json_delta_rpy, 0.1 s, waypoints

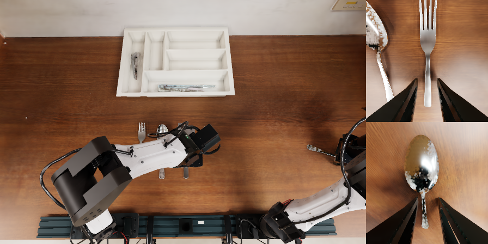R 213 -515 13, 0 1 -100, -91 42 0, 38. L 212 4 17, 19 0 -98, 2 -100 1, 39. Camera -5 10 813, 40 0 -91, 0 -100 0

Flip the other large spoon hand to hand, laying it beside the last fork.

{"right": {"position": {"x": -0.6, "y": 4.4, "z": -10.5}, "rotation": {"roll": 0.7, "pitch": 0.7, "yaw": 0.4}, "grip": 0.00}, "left": {"position": {"x": -2.0, "y": 8.0, "z": 2.0}, "rotation": {"roll": 0.9, "pitch": 0.8, "yaw": 0.3}, "grip": 0.43}}
